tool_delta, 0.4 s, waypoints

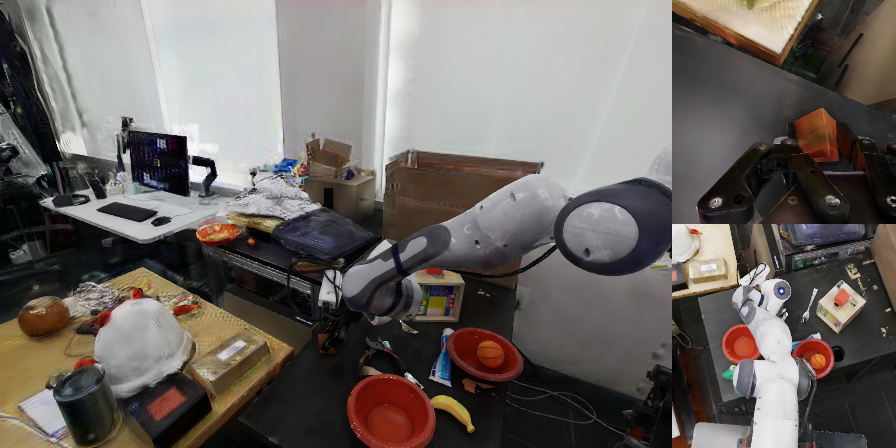R -27 629 691, -52 85 6, 9 -1 100, 43. Camera 653, 0 38 92, 100 0 0

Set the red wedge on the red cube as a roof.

R522506448500500500460
